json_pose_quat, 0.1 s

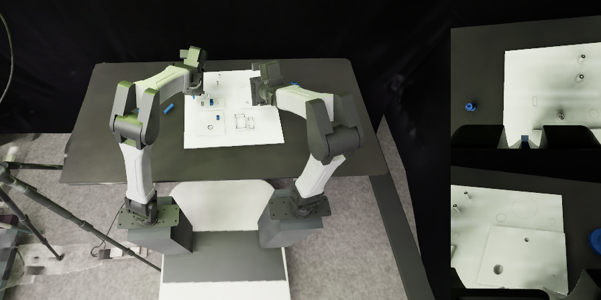R 411 -169 69, 72 5 -69, 9 -100 2, 48. L 461 96 66, 62 6 -78, -4 -99 -11, 7. Camera -192 2 830, 46 -2 -89, -6 -100 -1
{"right": {"position": [0.411, -0.169, 0.069], "rotation": [0.007, -0.919, -0.048, -0.392], "gripper": 0.048}, "left": {"position": [0.461, 0.096, 0.066], "rotation": [0.046, -0.943, 0.037, -0.327], "gripper": 0.007}}

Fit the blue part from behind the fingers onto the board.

{"right": {"position": [0.424, -0.205, 0.072], "rotation": [0.008, -0.912, -0.038, -0.408]}, "left": {"position": [0.446, 0.067, 0.061], "rotation": [0.064, -0.944, 0.024, -0.322], "gripper": 0.000}}
